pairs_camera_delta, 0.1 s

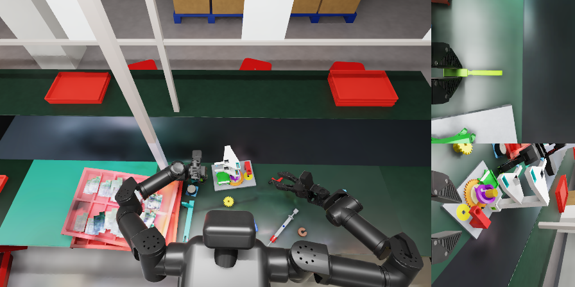R 315 179 1222, -62 -19 76, 67 -64 39, 43. L -82 205 1404, 3 35 93, 100 1 -3, 12. Camera 1319, -2 -53 -85

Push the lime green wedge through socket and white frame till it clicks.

R: position x=+0 y=+0 z=+0 rotation rx=+0.0 ry=+0.0 rz=+0.1 grip=+1 | L: position x=+0 y=-6 z=-11 rotation rx=-0.1 ry=-0.1 rz=+0.1 grip=-12
